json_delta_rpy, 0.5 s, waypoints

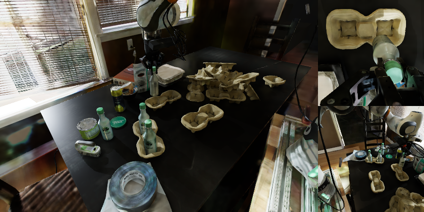R 690 -89 205, 2 0 -100, 31 95 0, 25. Camera 199 506 540, 50 -64 -58, -80 -59 -4

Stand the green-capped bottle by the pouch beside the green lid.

{"arm": {"position": {"x": 52.3, "y": 90.9, "z": -2.6}, "rotation": {"roll": -0.2, "pitch": 0.9, "yaw": -0.4}, "grip": 0.00}}
